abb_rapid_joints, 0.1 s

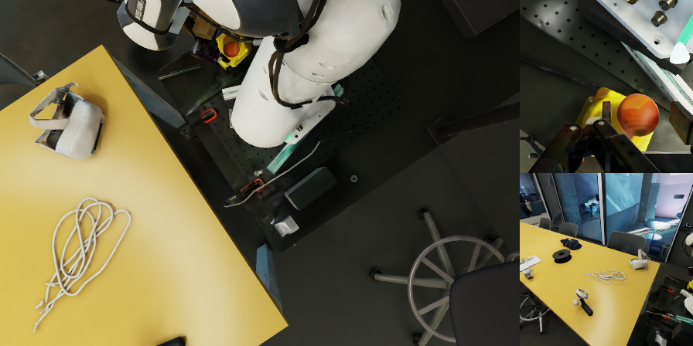R joints -57 -10 -18 -168 -16 125 -6, 19 -179 119, -32 46 -83, 81 59 1, 60. Camera 129 131 997, -1 -2 -100, -85 53 0
MoveAbsJ [-56.7,-10.2,-17.5,-168.0,-16.3,125.3,-6.2], vmax, fine, tool0;
g_MoveTo 59.5;

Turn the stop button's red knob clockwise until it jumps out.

MoveAbsJ [-57.0,-7.1,-17.8,-167.1,-15.8,126.7,-5.5], vmax, fine, tool0;
g_MoveTo 60.1;
